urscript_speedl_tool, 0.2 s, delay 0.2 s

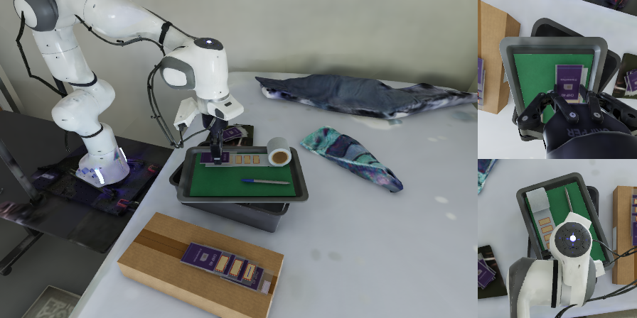R -62 552 684, 2 100 -2, 0 2 100, 56. Camera 714, 0 64 77, 100 0 0

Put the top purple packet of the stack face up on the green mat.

speedl(in_tool([0.010, -0.079, 0.000, 0.01, 0.01, 0.03]), a=5)
rq_move(138)
